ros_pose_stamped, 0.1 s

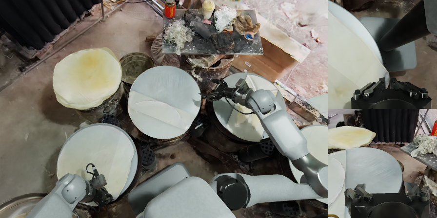R 419 -448 922, 76 31 -58, 37 -93 -1, 88. L 201 200 832, -29 -16 -94, -96 5 29, 8. Camera 127 -31 1899, 29 -18 -94, -52 -85 0
right_pose: {position: {x: 0.4188, y: -0.4480, z: 0.9217}, orientation: {x: -0.873, y: -0.163, z: -0.451, w: 0.092}}
right_gripper: {position: 0.0878}
left_pose: {position: {x: 0.2013, y: 0.1999, z: 0.8320}, orientation: {x: 0.688, y: -0.706, z: -0.045, w: 0.165}}
left_gripper: {position: 0.0083}

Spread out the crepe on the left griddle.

left_pose: {position: {x: 0.1983, y: 0.1987, z: 0.8290}, orientation: {x: 0.687, y: -0.707, z: -0.049, w: 0.160}}
left_gripper: {position: 0.0000}
